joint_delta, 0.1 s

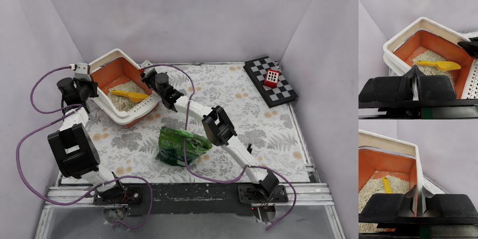R joints 45 157 135 24 6 -13, 552 214 157, 77 64 2, 61 -75 24, 12. L joints 23 92 57 19 30 10, 459 421 197, 96 -12 -24, -13 -99 -3, 0. Camera -178 34 940, 51 1 -86, -1 -100 -1

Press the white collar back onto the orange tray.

R501504499484496496488 L501518466547503486500
